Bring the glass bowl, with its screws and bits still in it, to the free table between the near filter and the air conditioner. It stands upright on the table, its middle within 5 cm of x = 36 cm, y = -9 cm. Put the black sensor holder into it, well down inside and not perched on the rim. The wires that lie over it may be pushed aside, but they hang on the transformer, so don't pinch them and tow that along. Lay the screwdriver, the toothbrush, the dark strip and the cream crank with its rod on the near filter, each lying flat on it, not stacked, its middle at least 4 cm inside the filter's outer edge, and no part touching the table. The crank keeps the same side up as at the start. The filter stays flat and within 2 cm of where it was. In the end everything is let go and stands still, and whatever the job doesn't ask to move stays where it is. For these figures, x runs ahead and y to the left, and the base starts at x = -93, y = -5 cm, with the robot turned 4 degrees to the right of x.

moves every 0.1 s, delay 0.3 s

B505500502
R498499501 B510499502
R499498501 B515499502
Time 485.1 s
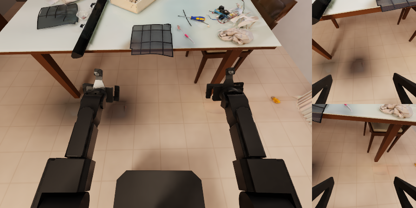C560 R575629353510552585599488496098e579607235 L442633353494556583599513499099e433607237

B519498502
B520498502
B521498502
B521498502
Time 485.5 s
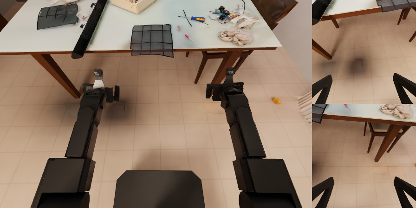C560 R575629354510552585599488496098e579607236 L442633354493556583599513499099e433607238

B521497502
B521497502
B521497502
B520497502
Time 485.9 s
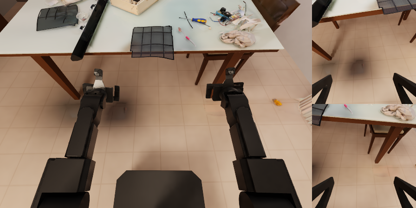C560 R574631351508552585599488498098e580608233 L442634349492556582599513501099e435608232

B520497502
B520498502
B521498502
B521498502
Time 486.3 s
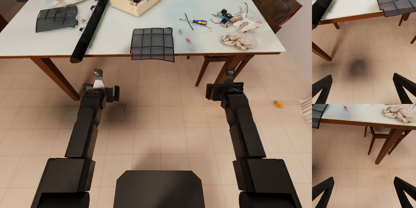C559 R570631355509552585599488497098e575608237 L438634354493556582599513500099e430608237

B521497502
B521497502
B521497502
B521497502
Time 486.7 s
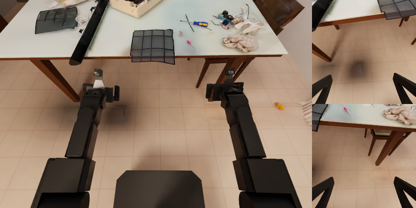C560 R574630353509552585599488497098e579607235 L441633352493556583599513500099e434607235

B521497502
B521497502
B521498502
B521498502
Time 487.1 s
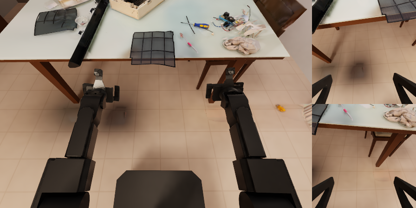C560 R575628354509552585599488497098e580605236 L442631353493556582599513500099e435605236

B520498502
B520497502
B520497502
B521497502
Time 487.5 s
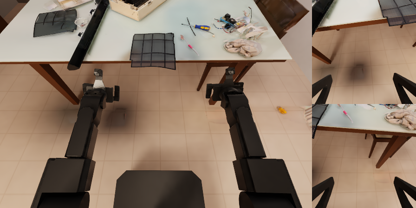C560 R574629350509552585599488497098e579607232 L442633349493556583599513500099e434607232

B521497502
B521497502
B521497502
B521498502
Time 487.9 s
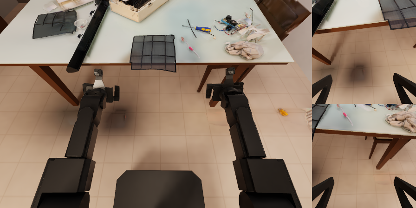C559 R575628352509552585599488497098e580606234 L442632351493556582599513500099e435606234

B521498502
B521498502
B521497502
B521497502
